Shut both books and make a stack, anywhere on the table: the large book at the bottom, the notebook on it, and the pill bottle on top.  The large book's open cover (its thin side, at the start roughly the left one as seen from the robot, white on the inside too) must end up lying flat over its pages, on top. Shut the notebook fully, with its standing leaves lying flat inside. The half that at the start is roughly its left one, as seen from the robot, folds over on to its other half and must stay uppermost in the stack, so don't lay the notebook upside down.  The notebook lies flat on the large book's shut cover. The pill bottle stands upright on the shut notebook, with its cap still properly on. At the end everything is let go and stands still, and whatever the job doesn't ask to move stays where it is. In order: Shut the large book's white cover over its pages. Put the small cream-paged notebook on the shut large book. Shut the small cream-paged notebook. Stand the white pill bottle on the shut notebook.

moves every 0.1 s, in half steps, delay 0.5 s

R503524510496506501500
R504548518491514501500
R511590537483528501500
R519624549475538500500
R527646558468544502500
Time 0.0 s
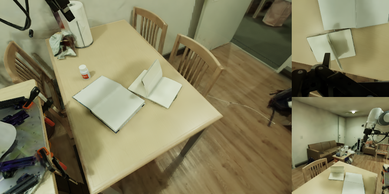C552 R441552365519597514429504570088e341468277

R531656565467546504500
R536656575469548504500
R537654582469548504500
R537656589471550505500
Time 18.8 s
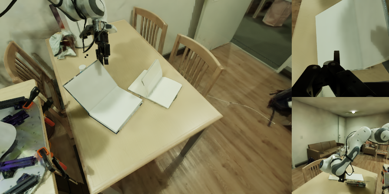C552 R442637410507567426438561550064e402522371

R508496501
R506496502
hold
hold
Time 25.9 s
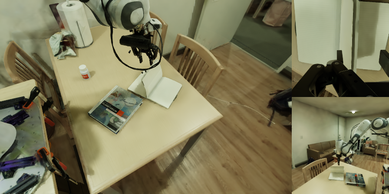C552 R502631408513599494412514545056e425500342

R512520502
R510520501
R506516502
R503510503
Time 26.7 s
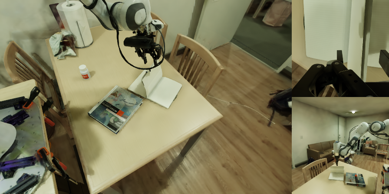C552 R508635410519598490413521545056e426506346

R496498499
R496498499
R497498497
R497498497
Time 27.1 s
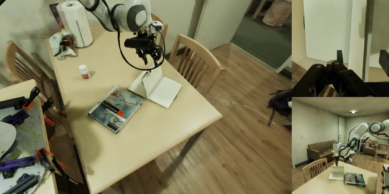C552 R509636411519598490414522546056e426508347

R497498497
R497498497
R501520496
R504544493
R509568492500498500486
R515588494500498500486
R522588499501498498480
R527580503501498498489
R527554507501498496492
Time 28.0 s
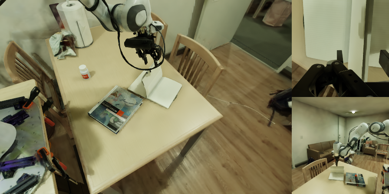C552 R508636411519598490414521546056e427509347

R526532511
R523514512
R520506511
R516506510501498496467
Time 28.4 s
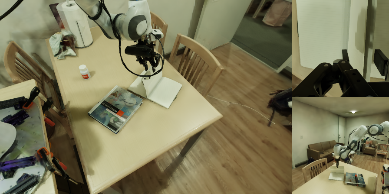C552 R508648408517598489413520546035e429514347

R515508507501498496467
R511510506501498496469
R509510503501498498478
R503506503499498497487
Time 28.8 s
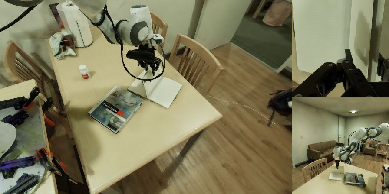C552 R509651408517598489413520546034e430518348

R501502503498498499495
hold
hold
R500482500
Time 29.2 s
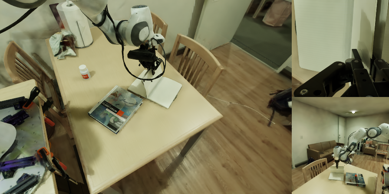C552 R511651409518598490414521546005e430519348

R500464500
R500424500
R499384497
R495348496
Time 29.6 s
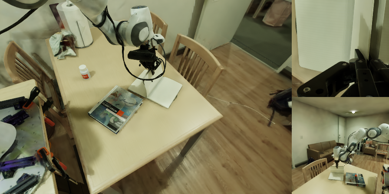C552 R511652409519598490414522545004e430519349

R486324491
R477316488
R466318482499500508496
R450326468501500509496
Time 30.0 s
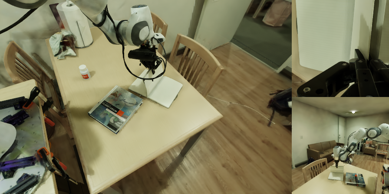C552 R513648410520597490414522545005e429517348

R435336455501502511496
R399372425501502511496
R367404400499502510496
R339440378499502508496
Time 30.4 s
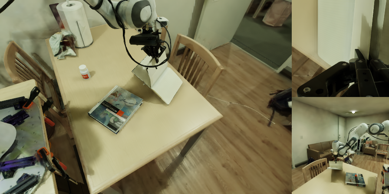C552 R516629412523597490414525545005e427508346

R323462368502504507496
R319472362503508505496
R317474360503508503496
R322472359502508501496
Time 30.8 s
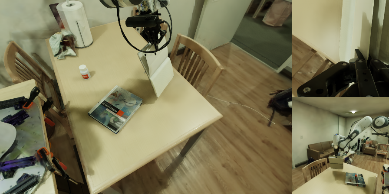C552 R512610410522597490414524546005e421495341

R326468359503508499496
R338466367501508496496
R350466375502506494496
R378466398502506494496
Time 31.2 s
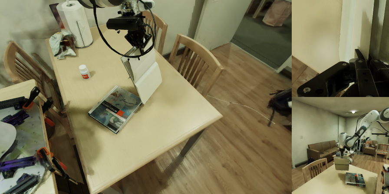C552 R493608396518598489414521546005e411480332

R404468417504506495496
R435468442504504495496
R461470459502504494496
R475472473502504494496
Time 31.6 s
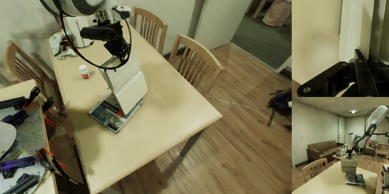C552 R472609380516598488414520548005e400470323

R482476477502504494496
R484478480
R484478480
R487478483
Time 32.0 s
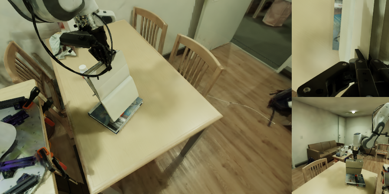C552 R460608370516598488415520549005e391464317

R491478489
R497482495
R500488500
R501496503
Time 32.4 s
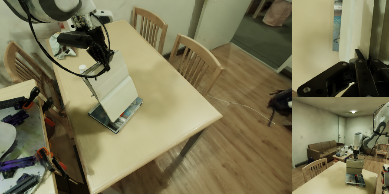C552 R459607369517598488415520549005e389464315

R503502503
R503506503
R503506503
R503506503
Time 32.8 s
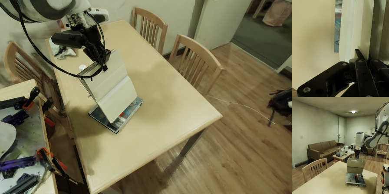C552 R458605367518598489416521550005e386462313

R503506503
R503506503
R503506503
R503504503
R505504504
R505500504
R505500504
R503500503
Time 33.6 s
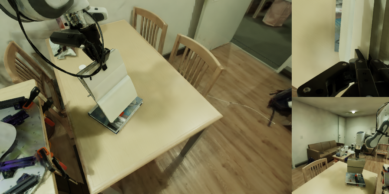C552 R457604367519598489416522550005e385462312

hold
hold
hold
hold
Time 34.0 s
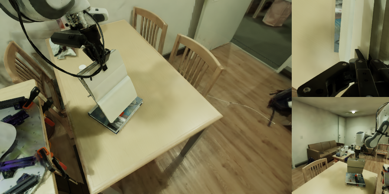C552 R458605367518598489416521550005e386462313

R495518503
R492536504
R473556516
R454568529
R436580539
R424584548
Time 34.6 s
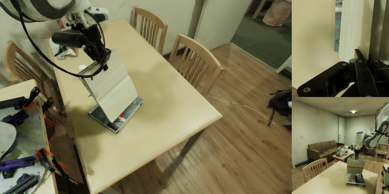C552 R458605368518598489416521550005e387463313

R426596543
R435606535
R451606526
R467602523
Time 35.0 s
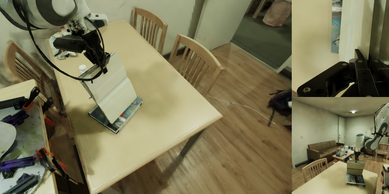C552 R455611370519598489416522550005e390464317

R480590516
R487582513
R493566508
R498554506
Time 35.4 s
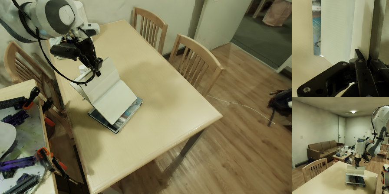C552 R444623377519598490416522550005e396469324

R499542504
R499534502
R499522502
R498512499
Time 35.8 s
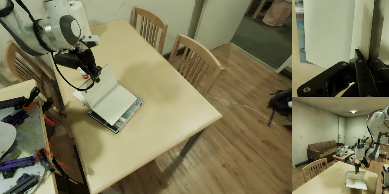C552 R440637379518598490416521550005e404476334

R498506499
R498504499
R498504499498500499540
R496504499498500499540
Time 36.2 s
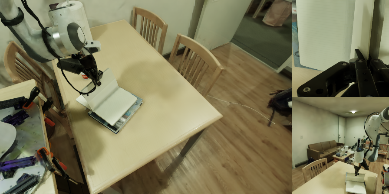C552 R440643380518598489416521550005e406480338

R497504497500500500540
R495506496500502500540
R495506496499502502533
R495504496499500502525
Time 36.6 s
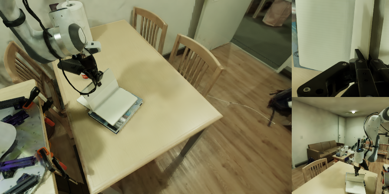C552 R440643380518598489416521550005e406481339

R497502497499500502517
R496500499500500500508
hold
hold
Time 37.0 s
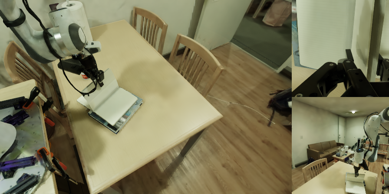C552 R441643380519598489416522550040e406481340

R493474502
R490448505
R465432522496500488500
R443420531489498475500
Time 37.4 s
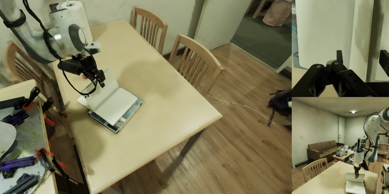C552 R440644380518598489416521550056e405480340

R411454544480496453500
R387490559476494435500
R391544560473494423500
R409588564475492420500
R438622557476494427500
R460642550478494433500
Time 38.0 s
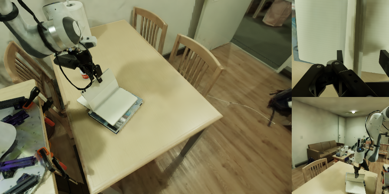C552 R436639384524596487418527550056e400479341

R483628538482498447500
R495604532486498459500
R507564523491500476500
R511530517496502486500
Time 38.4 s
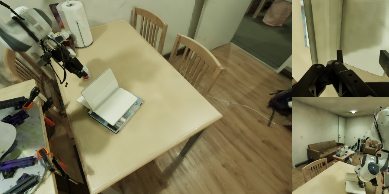C552 R418641392557579477432561541056e383484354

R513504513498502493500
R512490508
R508488503
R505490497
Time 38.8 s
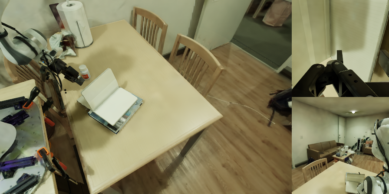C552 R411660396576559474450580532056e372507372

R503492497
R501494496
R499496497
hold
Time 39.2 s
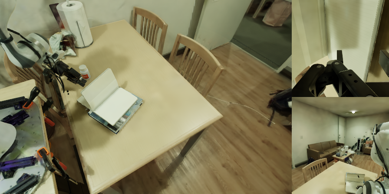C552 R413662398578557474451581533056e371512375

hold
hold
hold
hold
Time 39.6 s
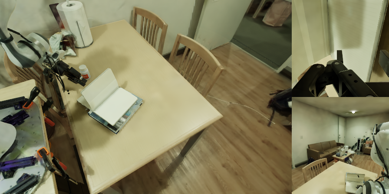C552 R414661398578556473453582533056e371512375

hold
hold
hold
hold
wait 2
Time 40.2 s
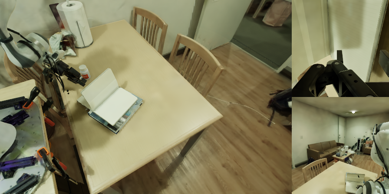C552 R413661398578556473453582532056e371512375

hold
hold
hold
R508520496
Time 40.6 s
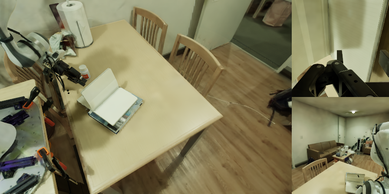C552 R413661398578556473452582532056e372512375

R516538495500502500500
R527556490
R535570489
R540570488
R542562489
R539550492
R537538496504496499500
R533532496506498500500
R534528494507498498500
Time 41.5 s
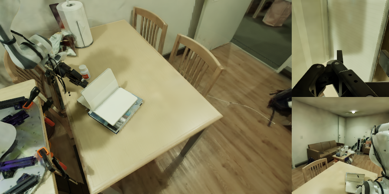C552 R416664395577556470453582532056e373514375

R532514498507496498500
R527500501505496497500
R523476501505496497500
R519454500504498499500
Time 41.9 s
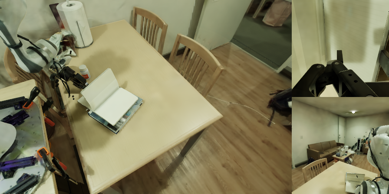C552 R420668392577556469453582531056e375518376

R525422494506496500500
R529398489504496501500
R542384476511496512500
R552382465518496521500
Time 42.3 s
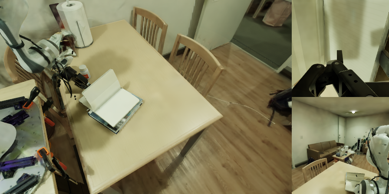C552 R422668393577556469453582531056e376517376

R562398454529496539500
R566410442534498554500
R565428433535502565500
R562438428536504569500
